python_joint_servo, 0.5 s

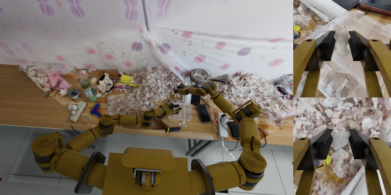R joints -27 55 32 -68 52 57 8, 698 -213 56, 57 30 -77, 56 -82 9, 29. L joints 25 109 11 -39 -32 27 -56, 522 -234 40, 47 -65 -59, -81 -59 1, 24. Camera -93 6 1202, 51 2 -86, 7 -100 1
right.servo_j([-0.476, 0.965, 0.551, -1.192, 0.915, 0.997, 0.137])
right.gripper.move(0.029)
left.servo_j([0.437, 1.895, 0.198, -0.674, -0.560, 0.467, -0.976])
left.gripper.move(0.024)

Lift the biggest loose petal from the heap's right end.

right.gripper.move(0.027)
left.servo_j([0.420, 1.898, 0.263, -0.689, -0.567, 0.462, -1.035])
left.gripper.move(0.037)
